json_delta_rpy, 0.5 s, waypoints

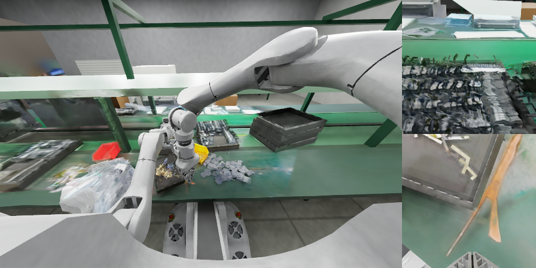R 129 81 63, -1 0 -100, 69 -73 0, 0. L 514 206 121, 90 -3 -44, -3 -100 2, 119. Base. Camera -234 24 570, 84 -1 -54, -3 -100 -2

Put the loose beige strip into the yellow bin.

{"right": {"position": {"x": 155.7, "y": -12.3, "z": 52.8}, "rotation": {"roll": 10.4, "pitch": -11.1, "yaw": 3.1}}, "left": {"position": {"x": 0.1, "y": 0.0, "z": 0.0}}, "base": {"forward": 0.0, "left": -0.1, "turn_left": 0.0}}
